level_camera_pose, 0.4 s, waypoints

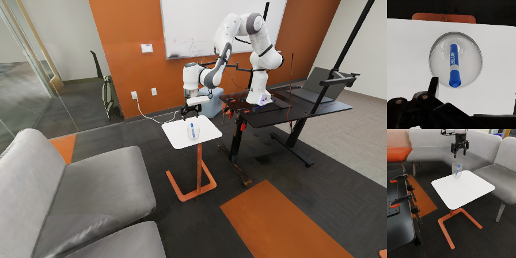R -18 513 854, 0 100 -3, -89 -2 -45, 88. Camera 691, 0 57 82, 100 0 0
R496628463500600497411498455088

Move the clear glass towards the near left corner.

R492634462500600500410500456088
